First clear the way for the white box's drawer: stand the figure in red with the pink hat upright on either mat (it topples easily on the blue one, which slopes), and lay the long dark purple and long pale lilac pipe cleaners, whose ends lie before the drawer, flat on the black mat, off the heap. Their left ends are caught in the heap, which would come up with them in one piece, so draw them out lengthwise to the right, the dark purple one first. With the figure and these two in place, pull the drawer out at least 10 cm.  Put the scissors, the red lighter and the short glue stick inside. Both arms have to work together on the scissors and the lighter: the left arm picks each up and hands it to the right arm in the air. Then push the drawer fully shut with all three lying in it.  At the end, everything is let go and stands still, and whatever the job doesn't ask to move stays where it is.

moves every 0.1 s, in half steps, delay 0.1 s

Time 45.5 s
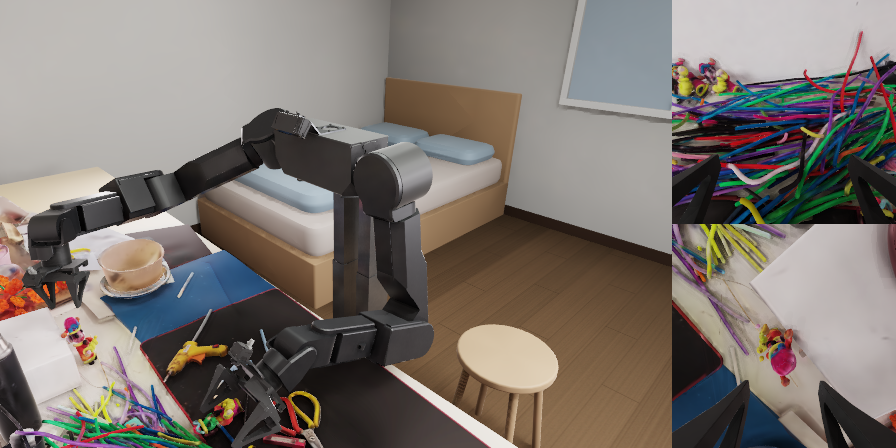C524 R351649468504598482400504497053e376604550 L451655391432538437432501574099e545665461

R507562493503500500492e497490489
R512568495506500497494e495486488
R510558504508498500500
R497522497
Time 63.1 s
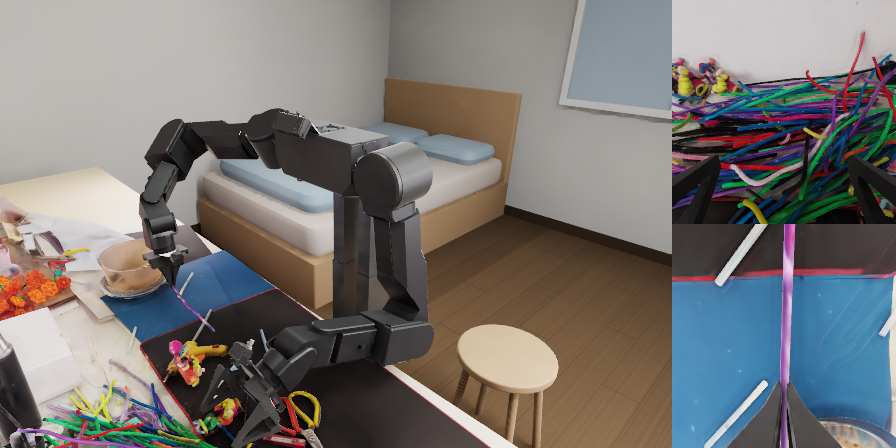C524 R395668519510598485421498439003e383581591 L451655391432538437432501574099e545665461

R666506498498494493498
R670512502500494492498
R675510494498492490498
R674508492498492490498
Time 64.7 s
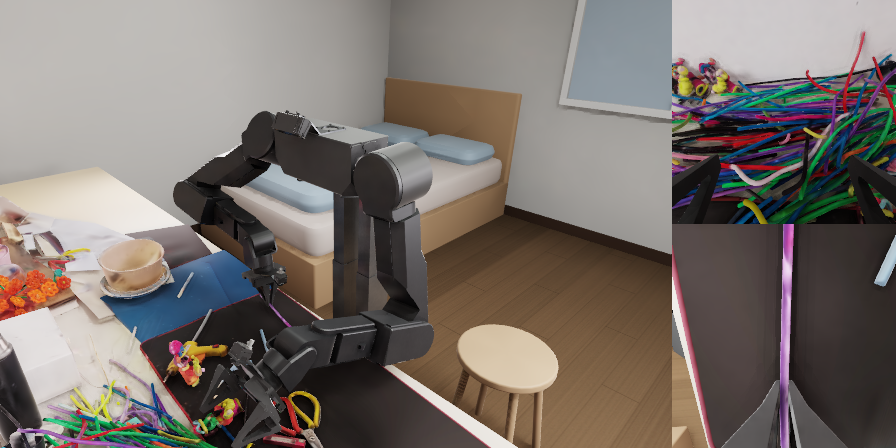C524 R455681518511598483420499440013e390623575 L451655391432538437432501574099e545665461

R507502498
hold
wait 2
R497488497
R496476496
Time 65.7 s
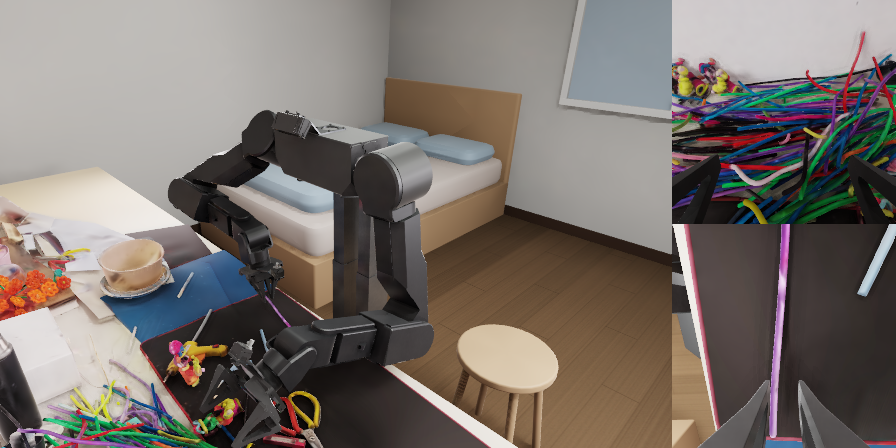C524 R453675515516598487421505438021e386618573 L451655391432538437432501574099e545665461

R366470422496498513500
R358488418499496516500
R355498413502492515500
R358502413504490514500
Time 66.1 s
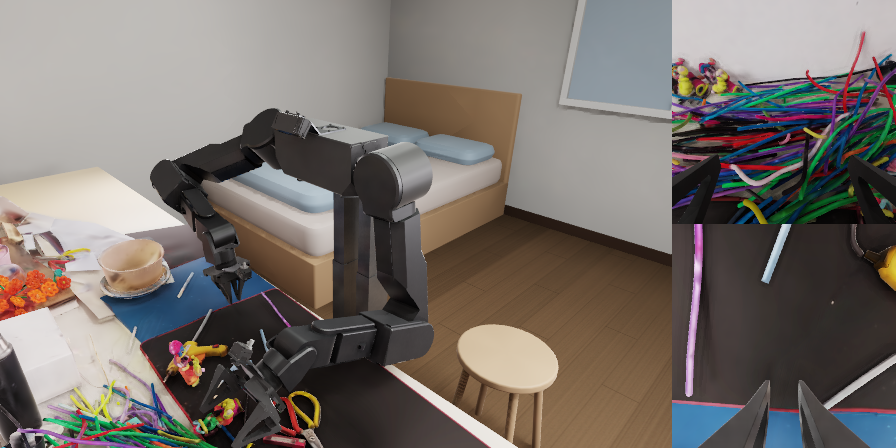C524 R433670503514598489426503432021e379604568 L451655391432538437432501574099e545665461

R360502404501490514500
R363500407502492513500
R364498409505492512500
R364498409505492512500
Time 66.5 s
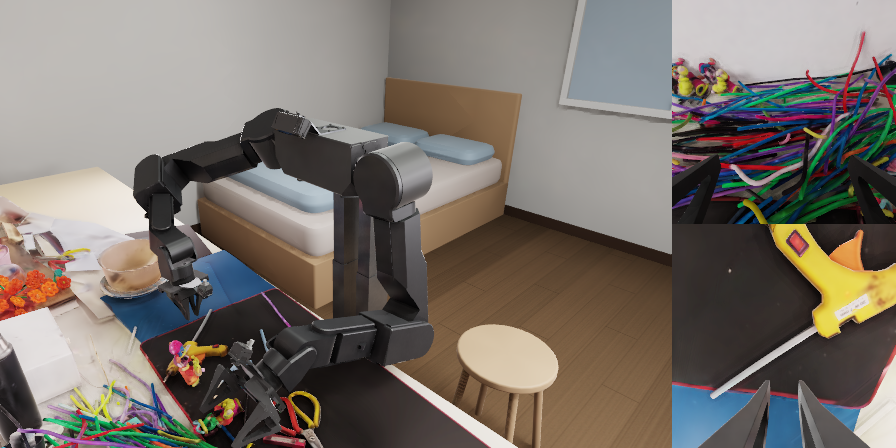C524 R409671487509599494435502424021e375598556 L451655391432538437432501574099e545665461

R369502415503494511500e495488425
R373506423502498510500e500496428
R386510435500504506500
R395508443500506506500
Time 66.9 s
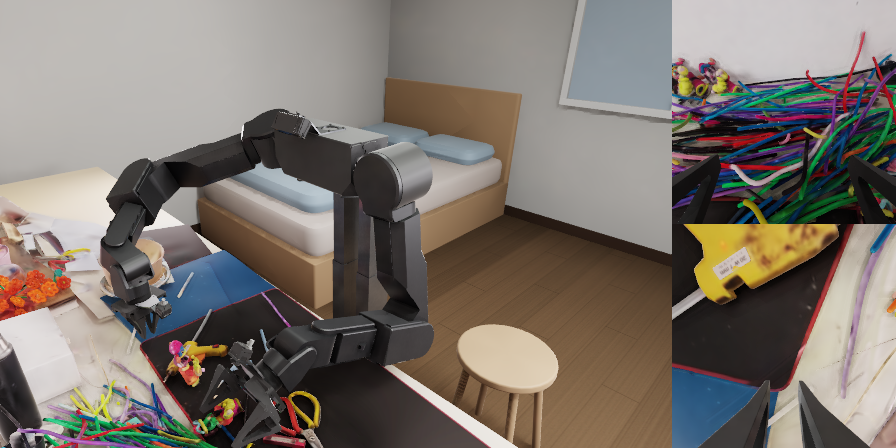C524 R388673473506600498443502418021e374596542 L451655391432538437432501574099e545665461

R421502459499506504505
R445498472497506503505
R467494486
R480490490
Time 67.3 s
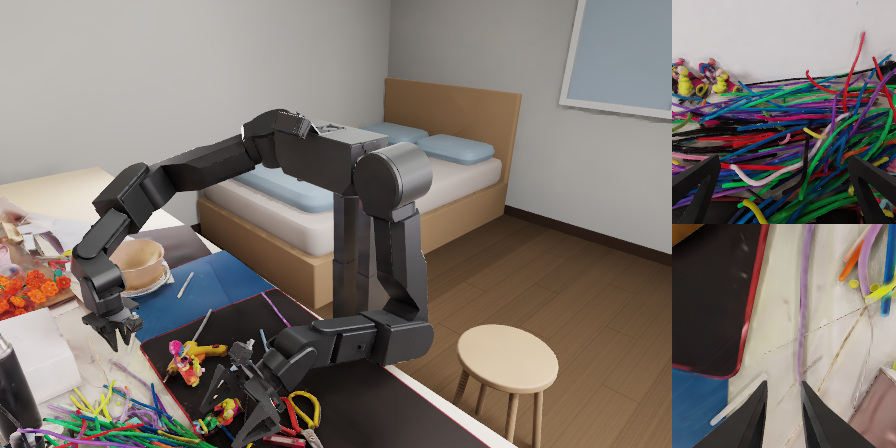C524 R377676467505600499441502419025e374595534 L451655391432538437432501574099e545665461

R490486491
R492486490
R492486490
R495490493
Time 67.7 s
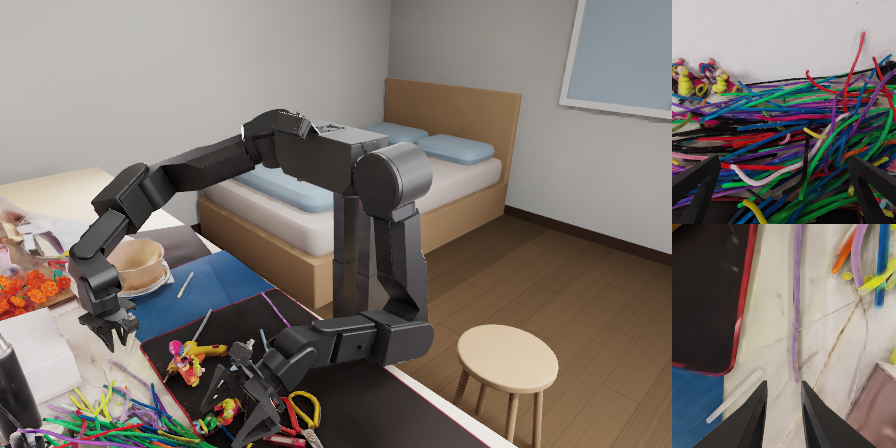C524 R375675466505600498441501420025e374595533 L451655391432538437432501574099e545665461

R498496496
hold
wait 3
R503506497
R503512494
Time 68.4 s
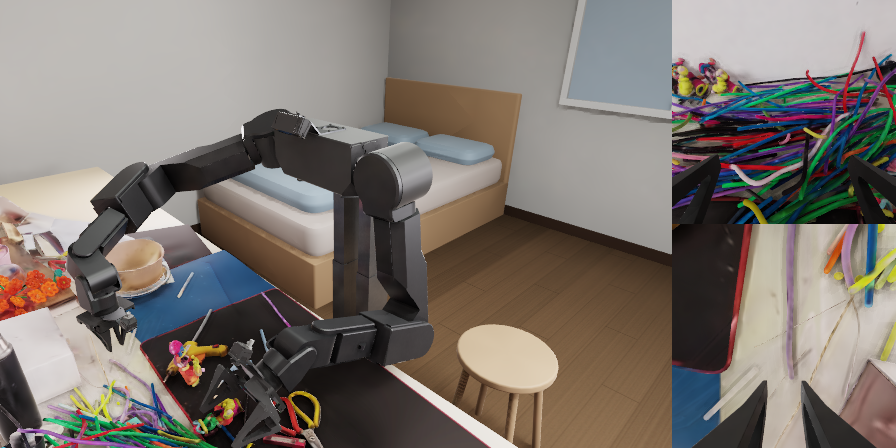C524 R375675466504600497441500419025e374595533 L451655391432538437432501574099e545665461

R507530490501498499495
R508546488501496499495
R510550492501498499495
R513556504
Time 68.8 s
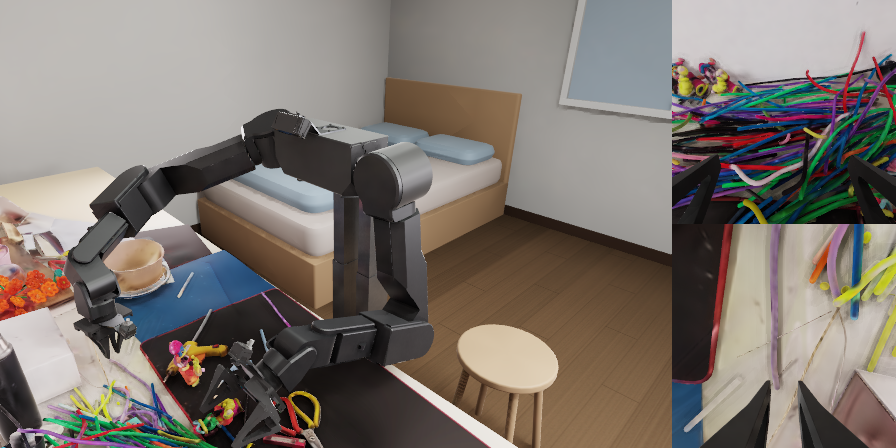C524 R375678461502600495443497418020e375596530 L451655391432538437432501574099e545665461

R506546511
R505538510
R503526508
R506522508
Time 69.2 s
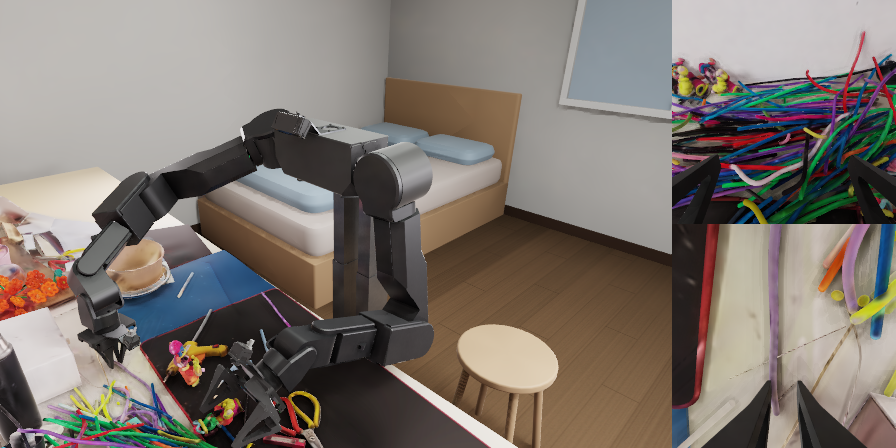C524 R375684461502600496443498418019e376600528 L451655391432538437432501574099e545665461

R506518511
R506518511
R506516511504500498481
R506516511504500498481
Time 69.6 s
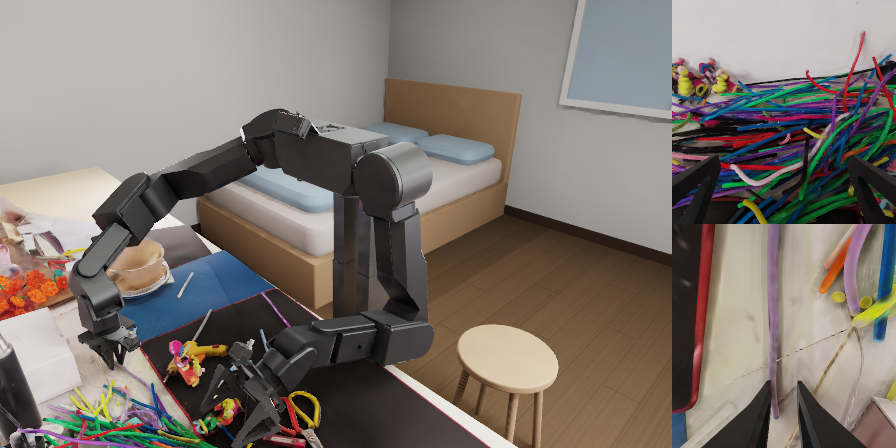C524 R375684461503600496443498418013e377600527 L451655391432538437432501574099e545665461

R505514510503502497494
R505514510
R505514510
R505512510
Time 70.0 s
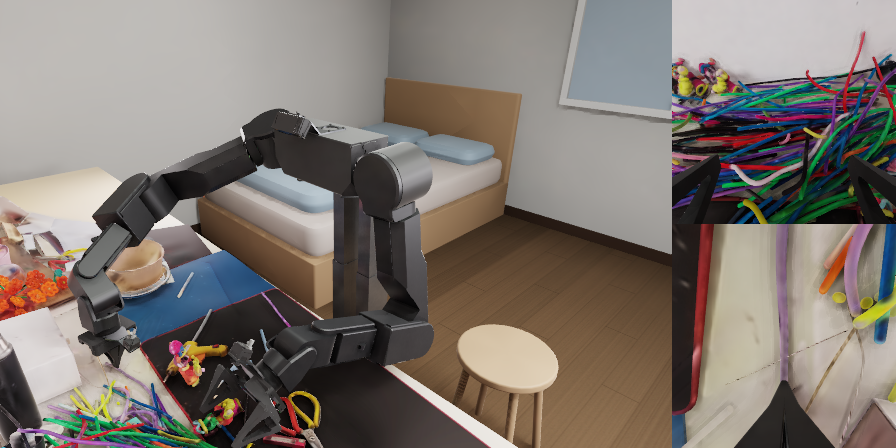C524 R375685461503600496443498418000e377600527 L451655391432538437432501574099e545665461

R503504508504500501500
R501500511506500503500
R499488513509500505500
R495478517512498508500
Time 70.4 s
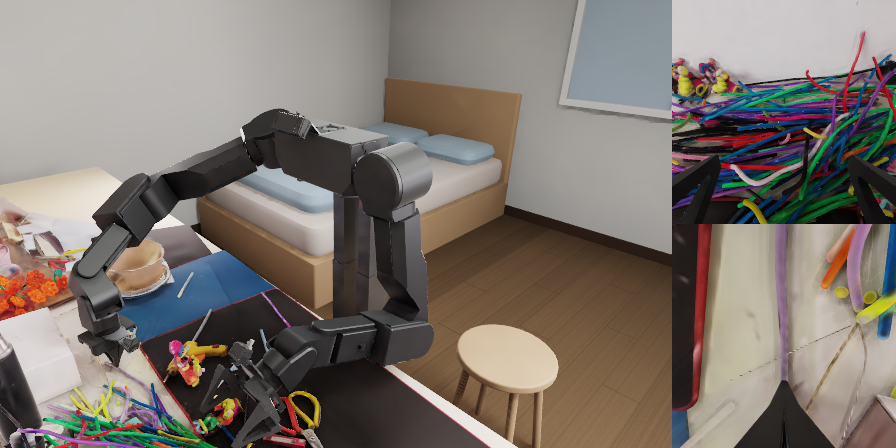C524 R375685462501600499442500419000e377600527 L451655391432538437432501574099e545665461

R483472525509496508500
R471468533506498508500
R454470548505500507500
R445478561
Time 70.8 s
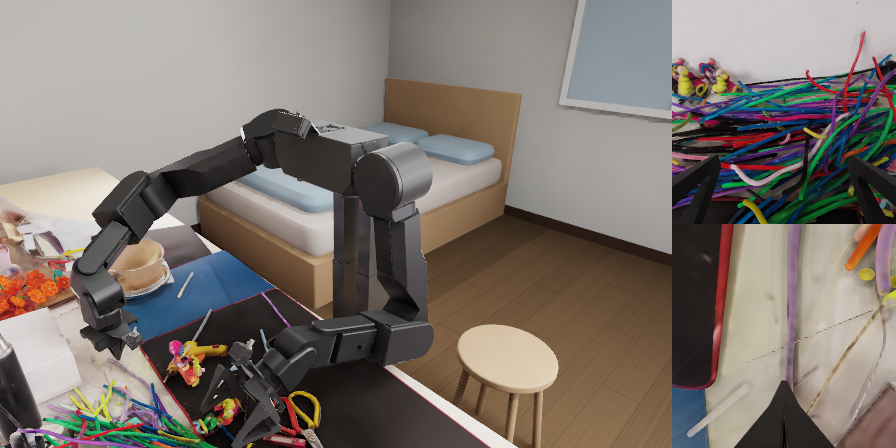C524 R374682467498600505443503418000e376599529 L451655391432538437432501574099e545665461

R444482565503500506500
R447480562
R448476558500500506500e491484551
R448476558
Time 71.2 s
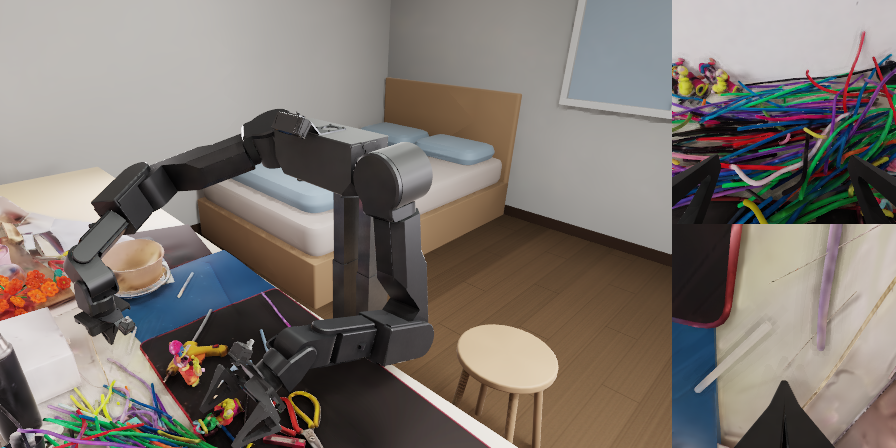C524 R364681479495599509444505417000e374596537 L451655391432538437432501574099e545665461

R453478555500502503500
R456482555
R467484540500500503500
R473484527
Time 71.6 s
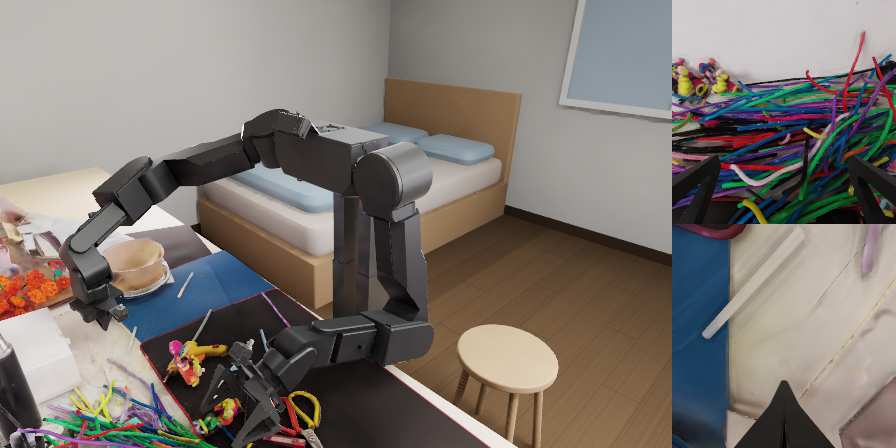C524 R357680490494599511444506417000e373594544 L451655391432538437432501574099e545665461

R484484512
R490486502
R492486500
R492486500
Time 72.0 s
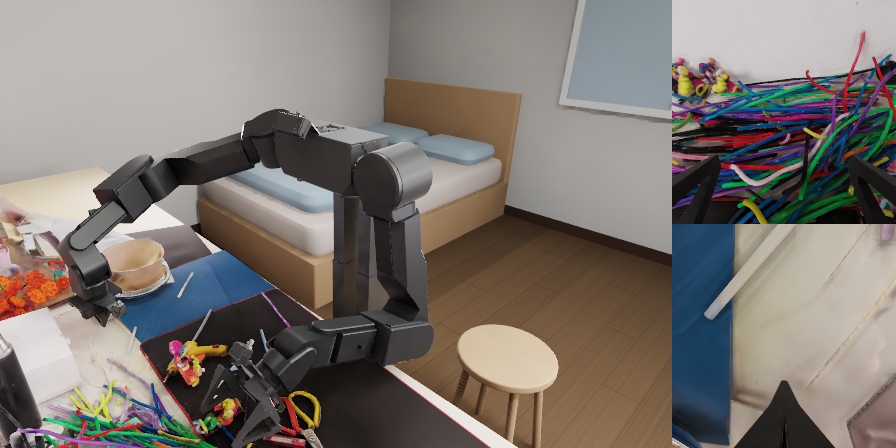C524 R355679492494599511444506417000e373593546 L451655391432538437432501574099e545665461

R492486500
R492486500
R492488500
R496492499
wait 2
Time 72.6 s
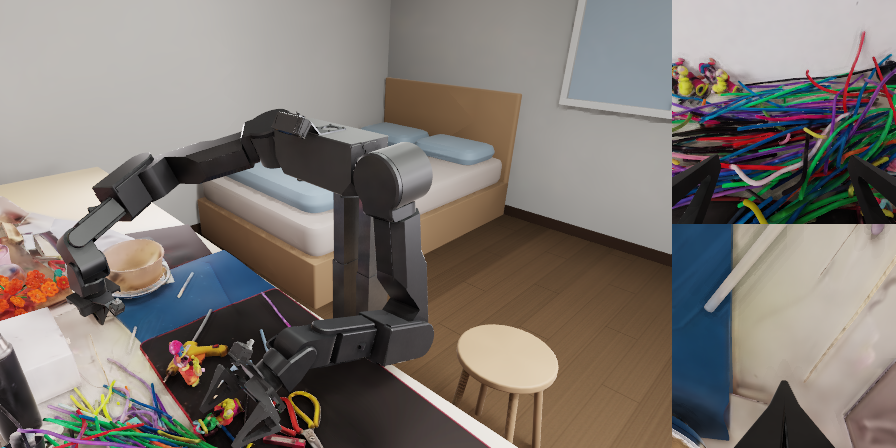C524 R354678492493599510444505417000e373592547 L451655391432538437432501574099e545665461

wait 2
R509500487499500499514
R520500472497500497507
R544498440491496492511
R561498415488494489500
R575500393487492488513
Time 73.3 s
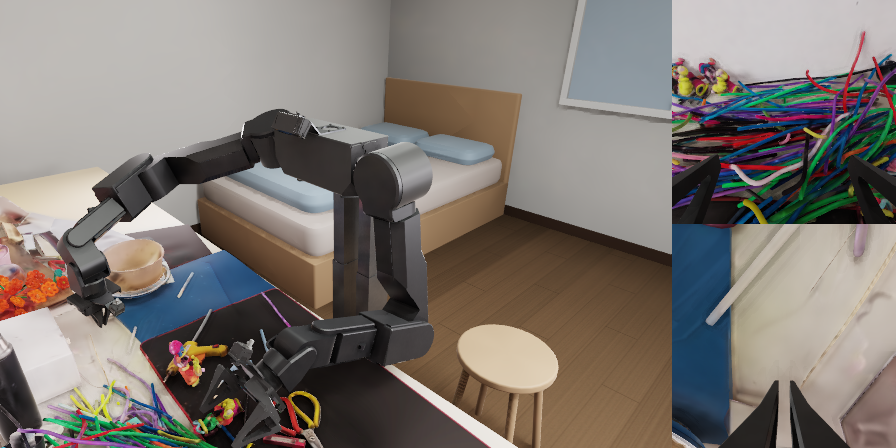C524 R357677488496600507443504418010e373593545 L451655391432538437432501574099e545665461

R575502395487490488510
R566512412490494491509
R561522426493496493505
R551536446497498494500
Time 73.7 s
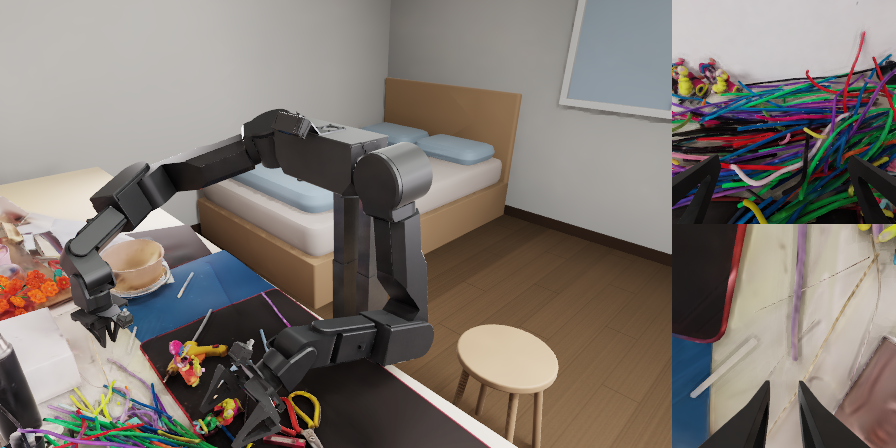C524 R369676469501600498447499415022e374596535 L451655391432538437432501574099e545665461

R542550465
R526556489
R518550498
R511536499
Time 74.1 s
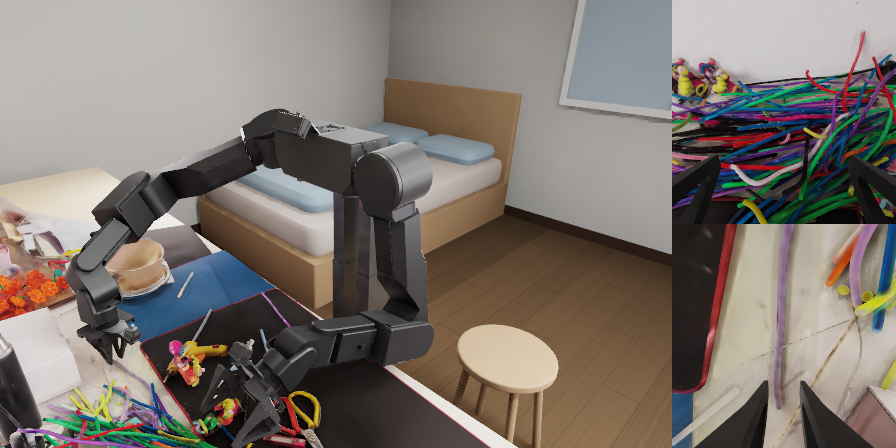C524 R375682463503600496447498415024e376600529 L451655391432538437432501574099e545665461

R511528499
R511520499
R514518502
R514518502
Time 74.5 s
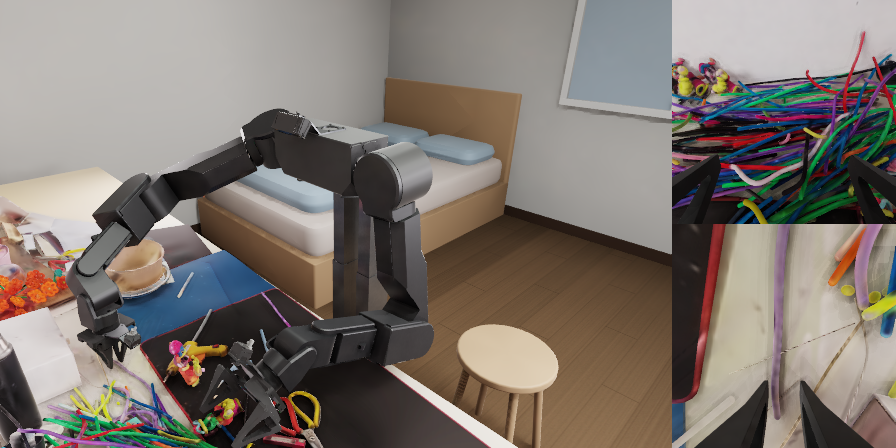C524 R374684462502600496447498415024e377601528 L451655391432538437432501574099e545665461

R514518502
R514518502
R510512501
R504506498
hold
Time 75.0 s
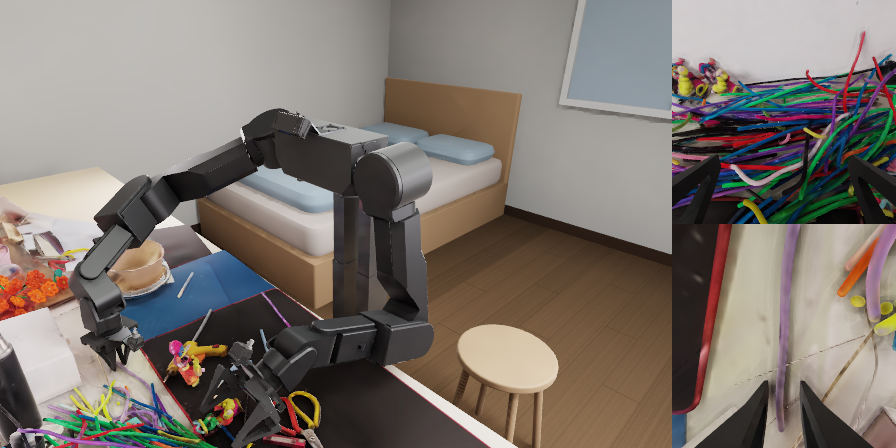C524 R376686462504600497447499415024e377602528 L451655391432538437432501574099e545665461

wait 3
R501504501
R503506503
R503508506
R503510506
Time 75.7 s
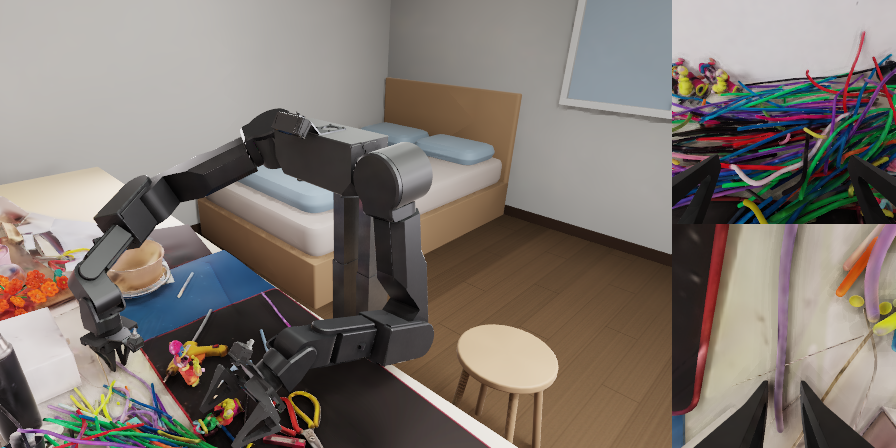C524 R376686462503600497447499415024e377602527 L451655391432538437432501574099e545665461

R505510507
R503510506
R503508506501500499476
R503508506501500499476
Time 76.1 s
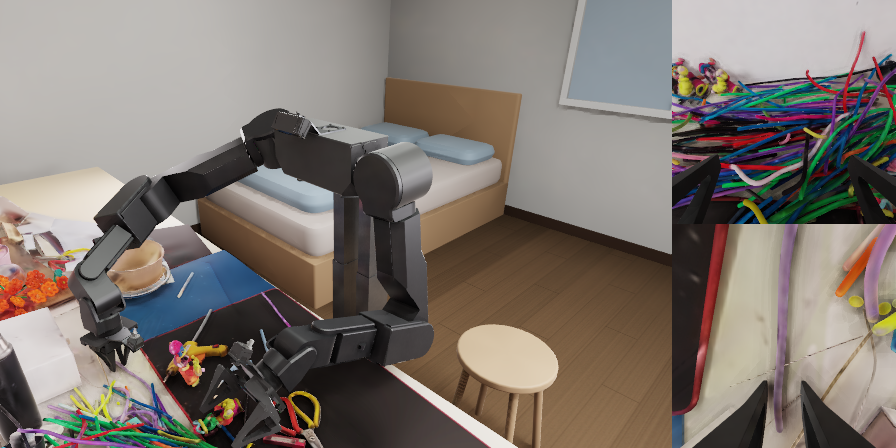C524 R376686462504600497448499415019e377602527 L451655391432538437432501574099e545665461

R502508504500502500488
R505508507
R505506507
R506508505
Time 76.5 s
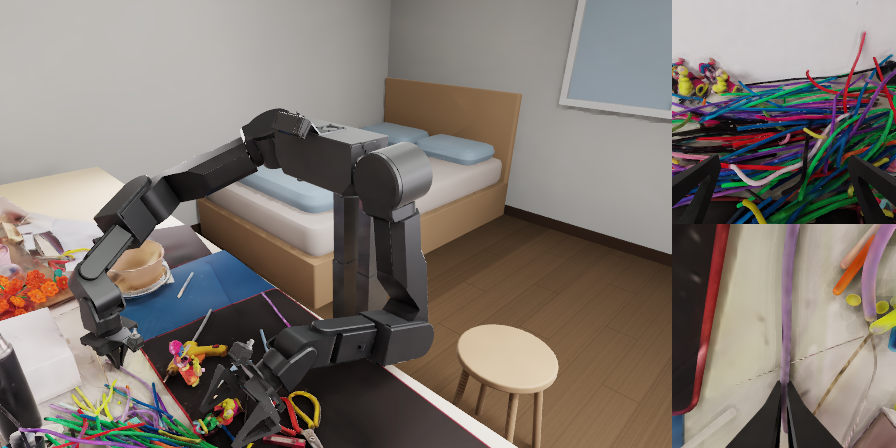C524 R376686462504600497447499415004e377602527 L451655391432538437432501574099e545665461

R505508507
R506506505
R503502508503500500497
R500498508504500501497
R496486513509498505497
R492474515512498511498
R480470525512496511498
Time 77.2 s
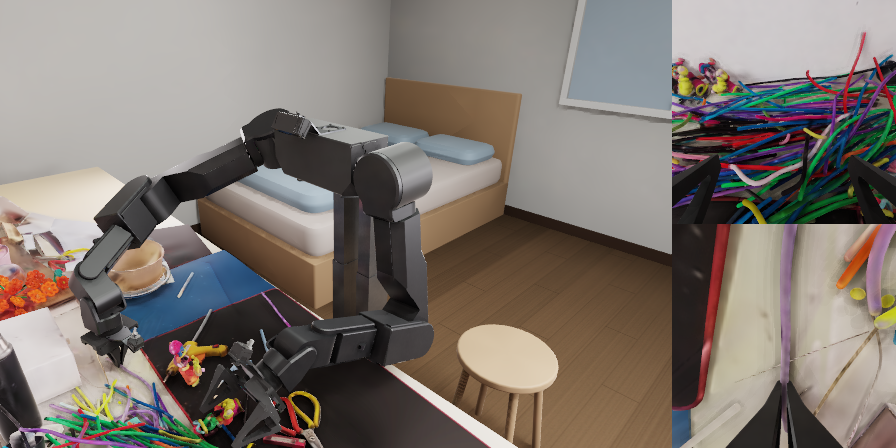C524 R376685464501600501446501416003e377602528 L451655391432538437432501574099e545665461

R473468533509494508498
R462474549507496507498
R447478562505500507498
R440478567502502507498
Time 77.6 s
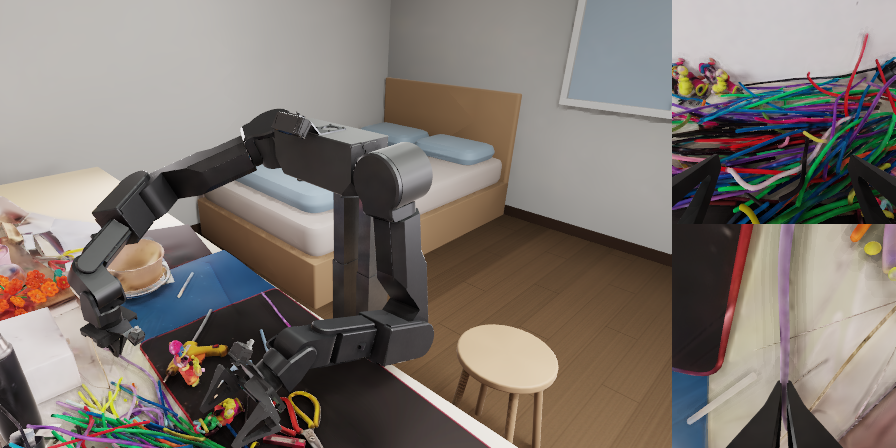C524 R372682470497600507449505414003e376599530 L451655391432538437432501574099e545665461

R444476562502500504498
R448474558502498504498
R448474555500500506498
R448474555500500506498
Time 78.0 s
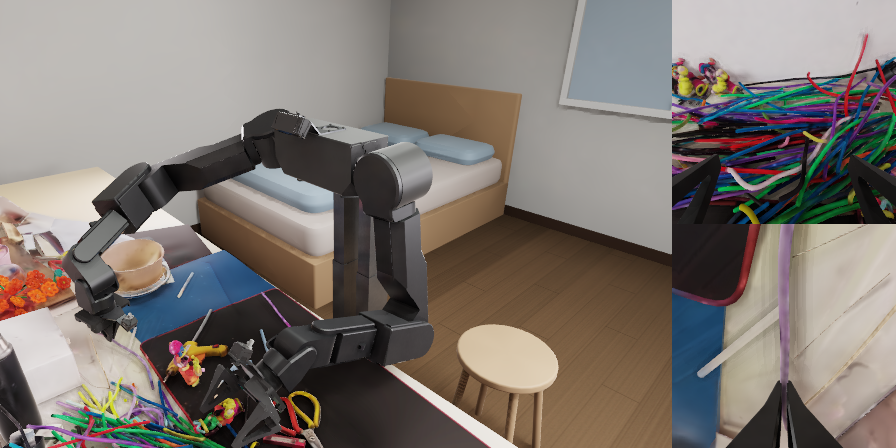C524 R363681483494599511450507414003e374596538 L451655391432538437432501574099e545665461

R449474554500500506498
R459474536
R472478526e492466515
R482480508e493470505
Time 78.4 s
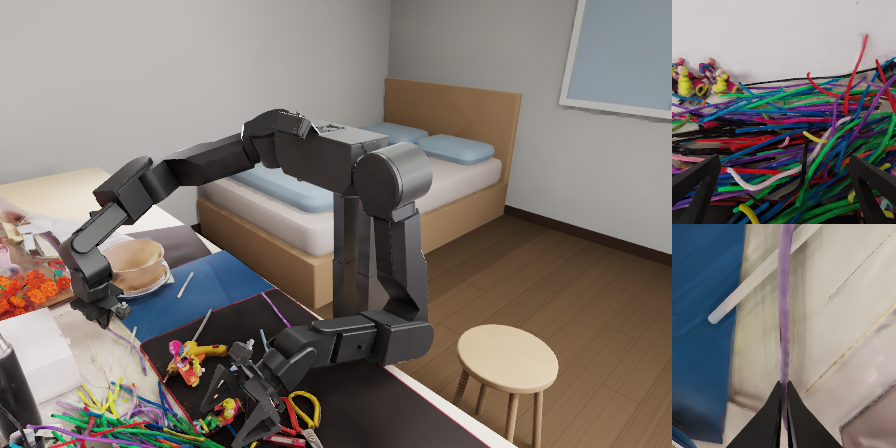C524 R356680491493599512450506414003e373593544 L451655391432538437432501574099e545665461

R485480508
R492490506
R495490506
R493490507
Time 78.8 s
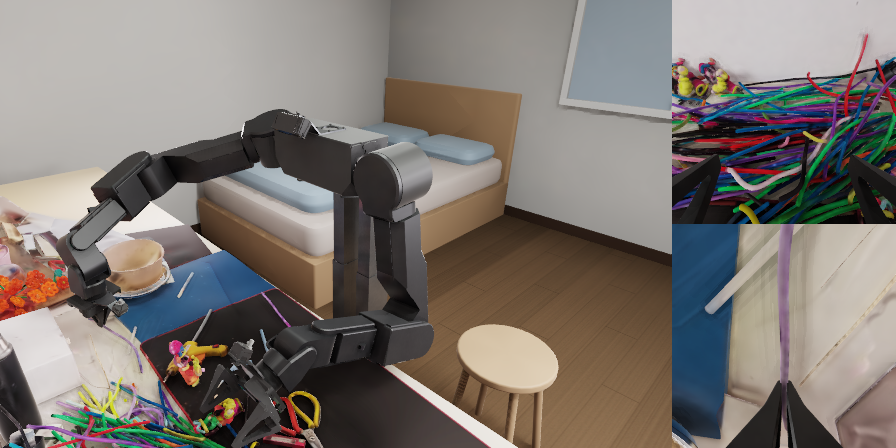C524 R355678491492599511450505414003e372591544 L451655391432538437432501574099e545665461

R495490506
R493492505
R496494502
R500496500
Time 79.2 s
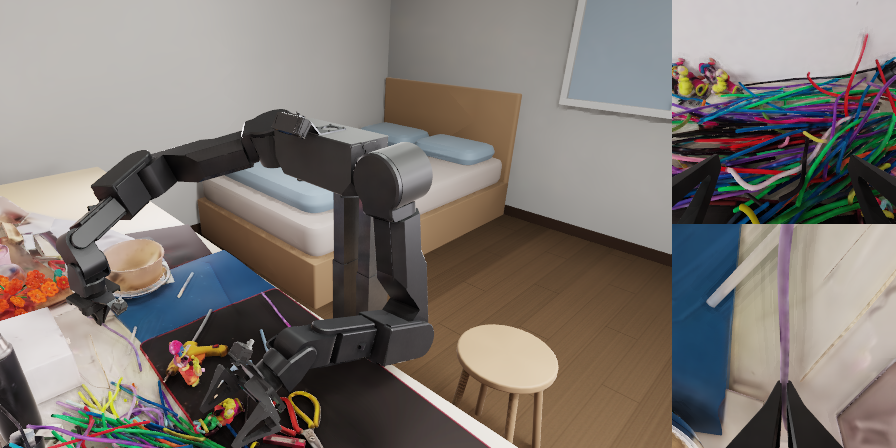C524 R354677492491599511450505414003e372590545 L451655391432538437432501574099e545665461

hold
hold
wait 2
R499492499497500497498
R496484496493500493498
